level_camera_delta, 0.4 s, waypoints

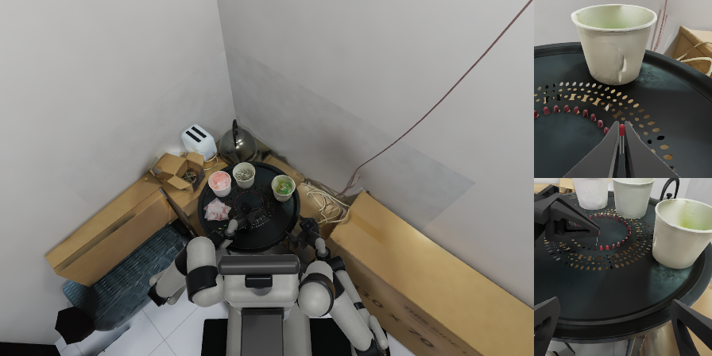R 91 1216 480, -65 34 68, 72 -1 69, 89. L -66 1256 574, 74 28 62, 64 -1 -77, 4. Camera 1305, -2 86 51, 100 2 0

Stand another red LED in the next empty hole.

R502502500499500500501 L495509501500501500498
